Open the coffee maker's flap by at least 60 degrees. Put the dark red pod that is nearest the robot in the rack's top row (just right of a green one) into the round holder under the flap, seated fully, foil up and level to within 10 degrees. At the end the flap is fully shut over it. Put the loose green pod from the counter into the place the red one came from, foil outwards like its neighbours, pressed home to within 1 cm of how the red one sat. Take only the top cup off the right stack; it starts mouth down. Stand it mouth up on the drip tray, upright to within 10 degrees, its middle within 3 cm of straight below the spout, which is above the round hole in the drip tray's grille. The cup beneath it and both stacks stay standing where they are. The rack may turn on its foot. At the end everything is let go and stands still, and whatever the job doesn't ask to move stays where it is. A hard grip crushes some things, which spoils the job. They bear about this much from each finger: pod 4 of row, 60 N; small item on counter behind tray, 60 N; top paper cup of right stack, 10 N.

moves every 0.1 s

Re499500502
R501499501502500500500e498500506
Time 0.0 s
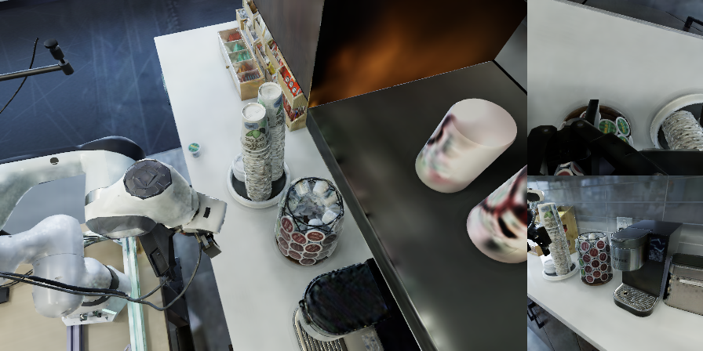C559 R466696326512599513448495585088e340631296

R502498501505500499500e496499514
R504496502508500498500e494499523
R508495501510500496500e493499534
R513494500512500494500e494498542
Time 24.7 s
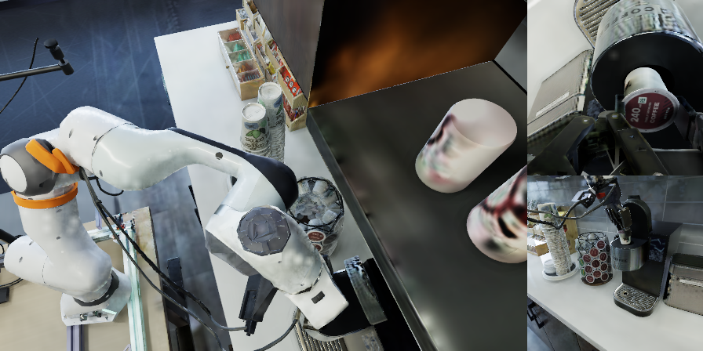C559 R534682281538592490523501597047e403635343

R510516503500499497490
R510514503500499497490
R510512502500499497490
R509508501500499496490
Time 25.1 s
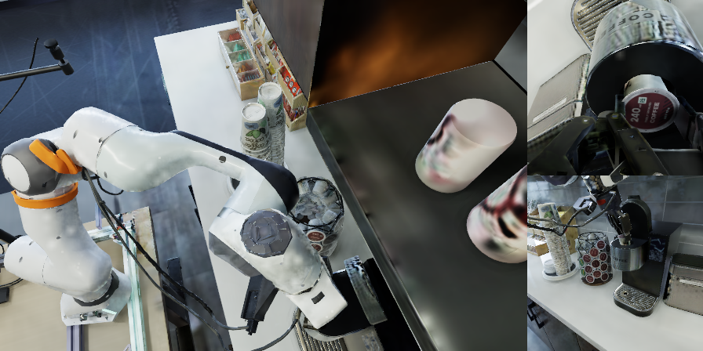C559 R534686282538592490523501597047e403635343

R509508501500499496490
R509508501500499496490
R508510502500499497490
R508508502500499497490
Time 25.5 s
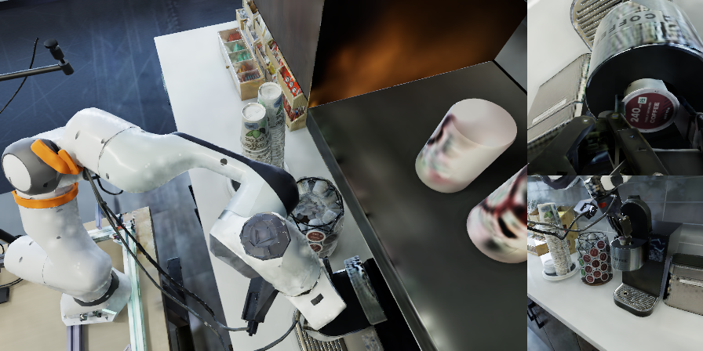C559 R535687281539591490524501597047e403636344

R507506502
R507505502
R506504502
R506504502501498498515
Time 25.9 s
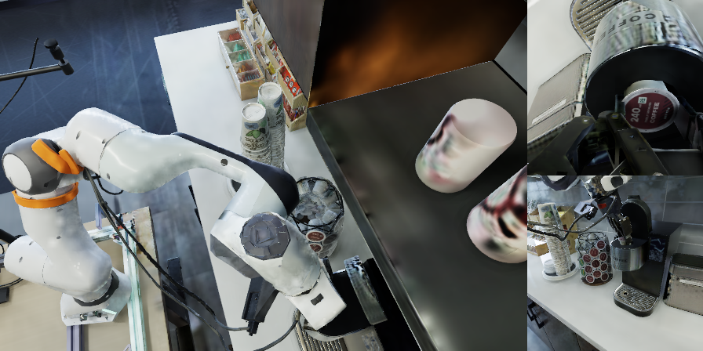C559 R535688282539591490524501597047e403636344

R506504502501498498515
R506503502500499498515
R505501501500499498509
R504499500
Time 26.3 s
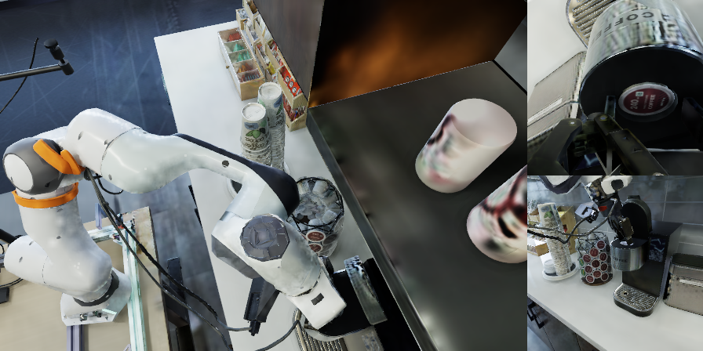C559 R536689282541591490523500597062e403636344

R502499499
R501498499
hold
hold
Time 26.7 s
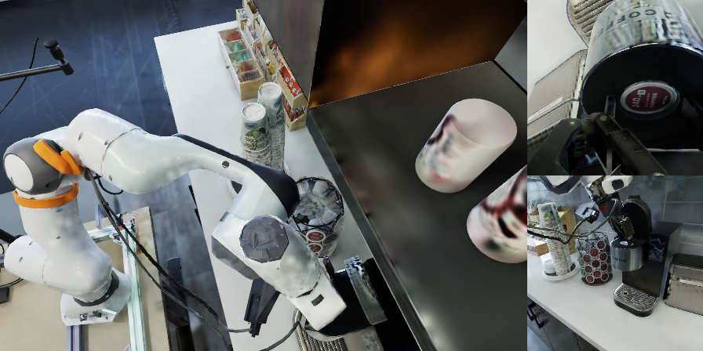C559 R536689282541591490523501597062e403636344

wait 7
R497485500
R494471499
R485451496500498494500
R475438495499496488500
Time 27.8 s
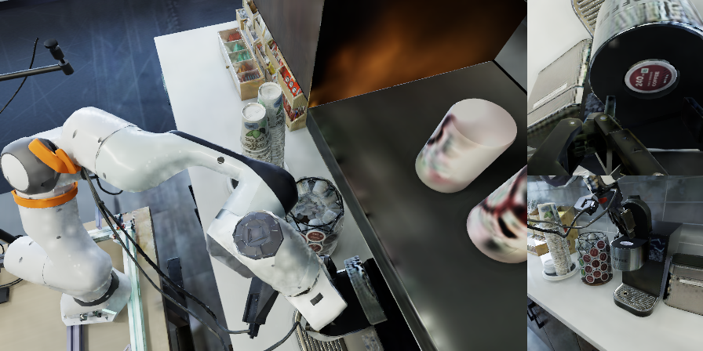C559 R536680280546588489522501598062e401635344

R472429498499494483460
R473428500499493480460
R483430501497494478460
R492430502496494477460
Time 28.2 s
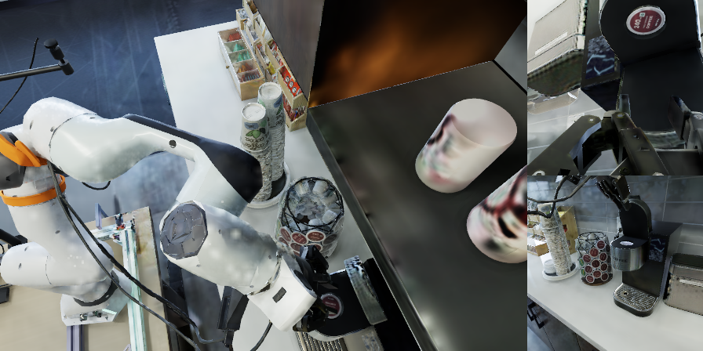C559 R532655279564576493514497599035e391632345

R505433506495495477460
R515435508495495478470
R526458511496496483479
R535478514498496488489
